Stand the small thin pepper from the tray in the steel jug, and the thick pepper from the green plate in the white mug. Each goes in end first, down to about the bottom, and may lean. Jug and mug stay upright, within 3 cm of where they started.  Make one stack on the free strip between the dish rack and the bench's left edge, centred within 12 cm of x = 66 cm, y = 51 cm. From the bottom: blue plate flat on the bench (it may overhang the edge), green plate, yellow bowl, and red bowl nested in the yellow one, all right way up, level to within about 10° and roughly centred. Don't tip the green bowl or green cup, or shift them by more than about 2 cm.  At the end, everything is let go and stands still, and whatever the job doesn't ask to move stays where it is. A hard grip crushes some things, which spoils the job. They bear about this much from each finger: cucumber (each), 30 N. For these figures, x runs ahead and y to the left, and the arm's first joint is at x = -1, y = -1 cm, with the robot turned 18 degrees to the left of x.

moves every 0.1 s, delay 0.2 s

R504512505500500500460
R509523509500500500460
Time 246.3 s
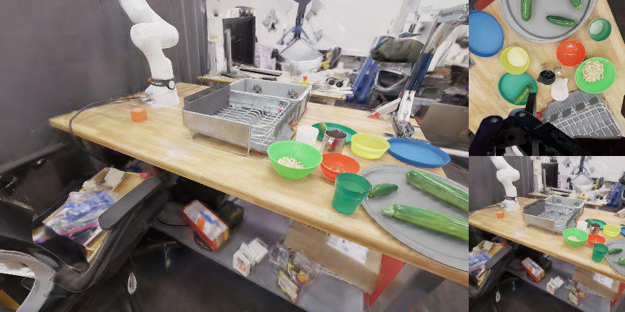C532 R596472356500599515412507453087e642406235

R513535514500500498460
R517542519500499497460
R519545521500499495461
R516534518500499496470
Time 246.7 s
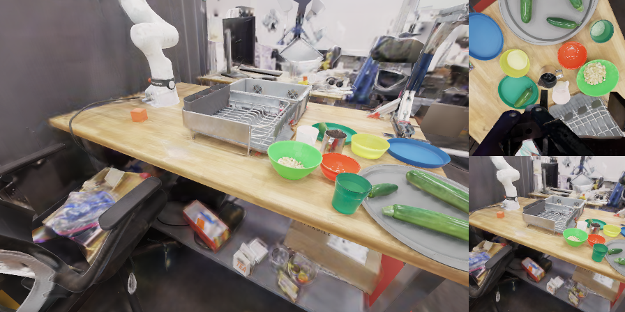C532 R598479358501599513412507454056e642406238

R517534518501498495479
R518534519501498495488
R520538520501498494500
R517532517501498495500
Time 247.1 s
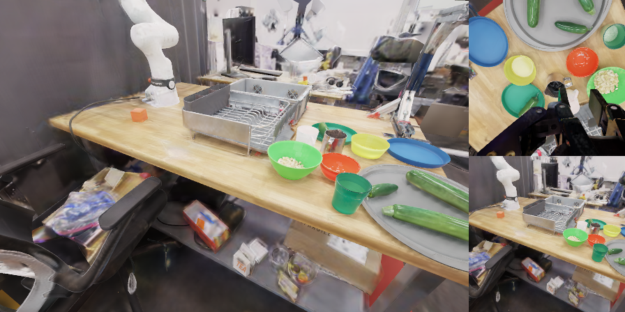C532 R602491362505599512412510454025e640406243

R517534518501498495500
R517535519501498495500
R519539521500498495500
R517532518500498495500
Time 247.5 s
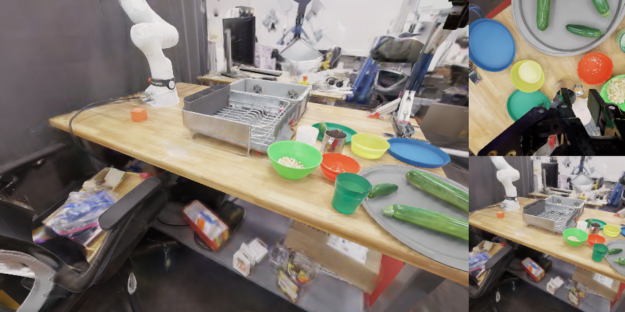C532 R606501366510599511413514453025e637406249

R517534518500498495500
R518535520501498495500
R519539521501498495500
R517532518501498495500
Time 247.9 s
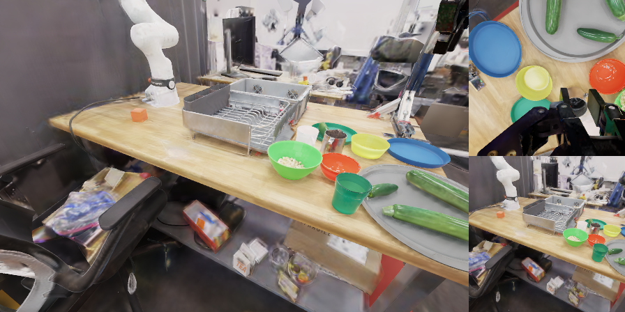C532 R611512370514599510414517453025e635406256

R517534518500499495500
R517535519500499495500
R518538522500499495500
R515531521501499495500
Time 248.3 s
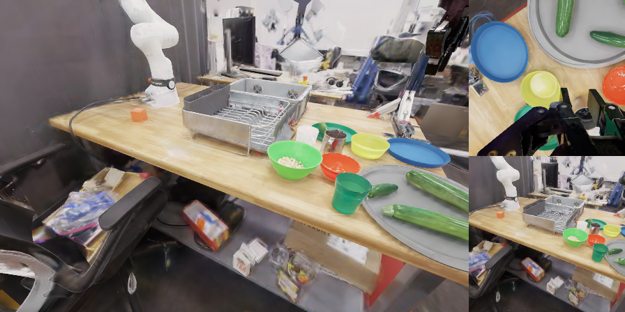C532 R615523374518598508415520451025e632408264

R515533523501500495500
R515534524501500495500
R517538526501501494500
R515531523501501495500
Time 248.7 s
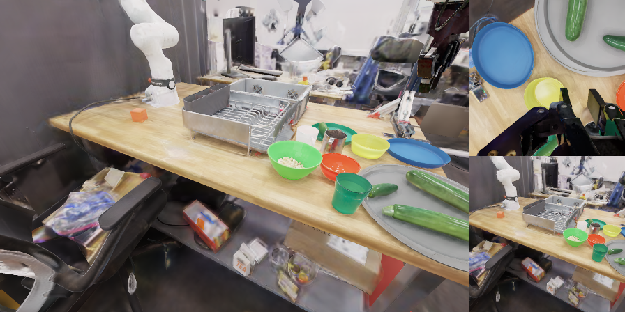C532 R619533378522597507417523450025e630410272

R515533524501501495500
R515535524501501495500
R517539526501500494500
R515533522501500495500
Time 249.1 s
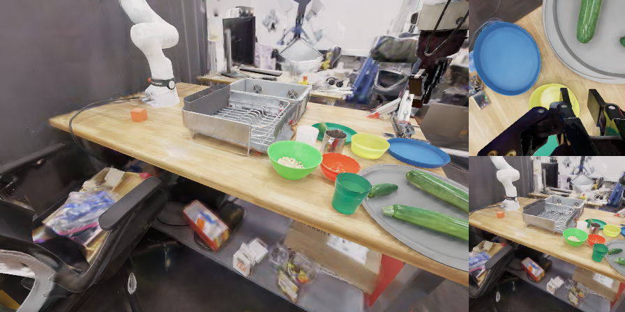C532 R623544382527596506418526449025e628415281

R515535523501501495500
R516536523501501495500
R518540524501501494500
R515533521502500495500
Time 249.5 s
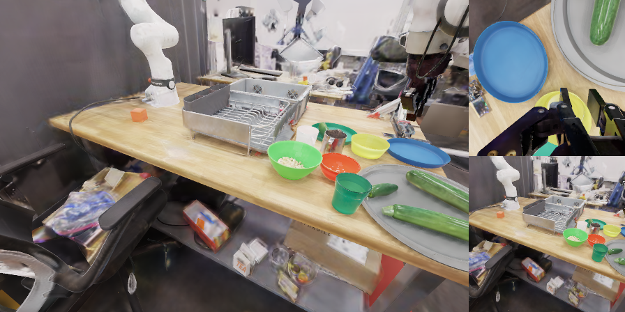C532 R627554385531595505419529449025e625420290

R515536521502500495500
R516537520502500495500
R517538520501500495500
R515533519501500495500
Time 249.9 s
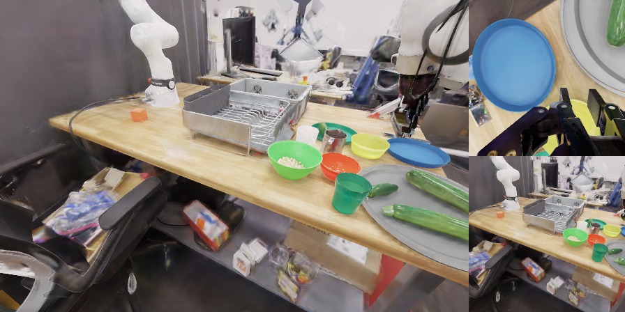C532 R632565389535594504421532448025e623426298

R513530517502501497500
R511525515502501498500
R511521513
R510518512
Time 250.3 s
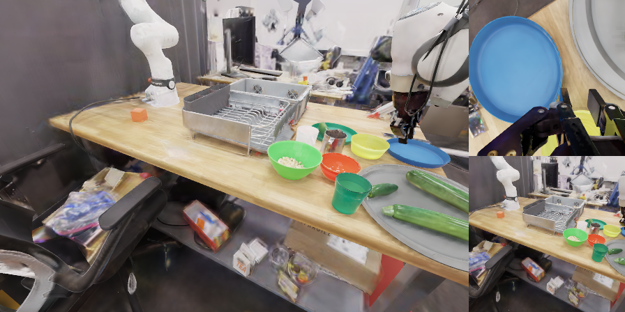C532 R635575391538592503422534448025e621433304

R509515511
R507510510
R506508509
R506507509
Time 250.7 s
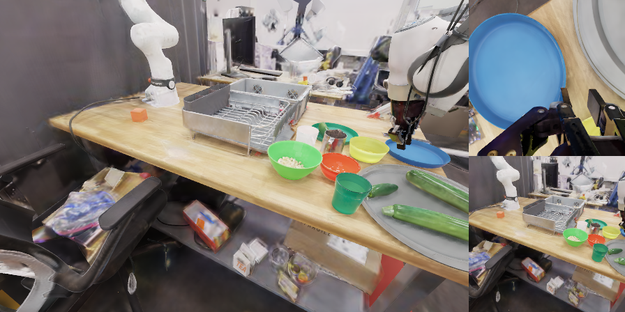C532 R637580392539592502422534448025e621436307

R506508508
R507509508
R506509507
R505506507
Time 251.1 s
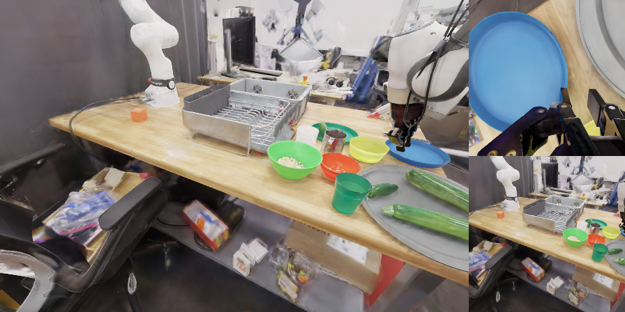C532 R638582392539592503422534448025e621438308

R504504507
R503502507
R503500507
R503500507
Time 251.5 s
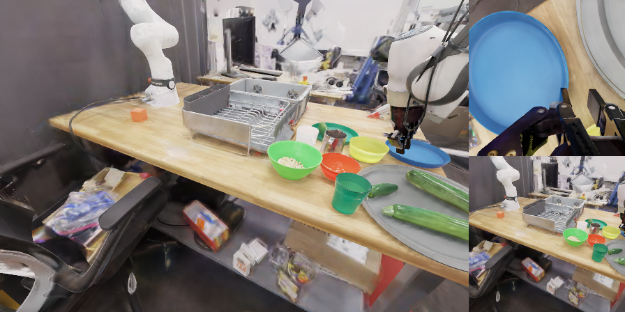C532 R639583393539592502422534448025e621439309

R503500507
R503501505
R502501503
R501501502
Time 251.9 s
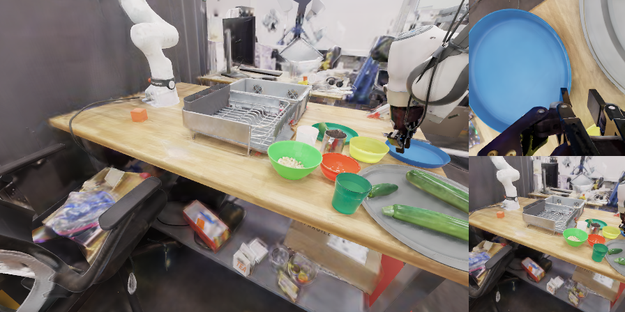C532 R639583394539592504422535449025e621439310

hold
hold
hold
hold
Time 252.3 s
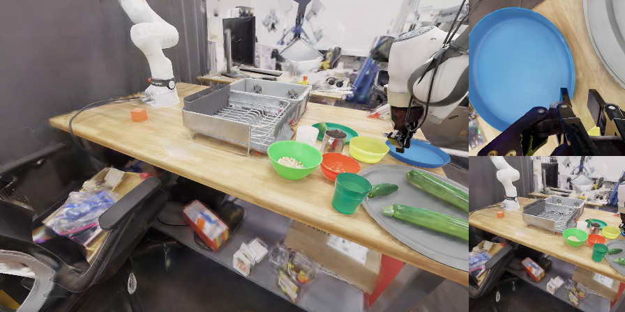C532 R640583395539592504422536449025e621440310

hold
R504509499
R509517499
R513524498
R515528499
R513523500
R509517501
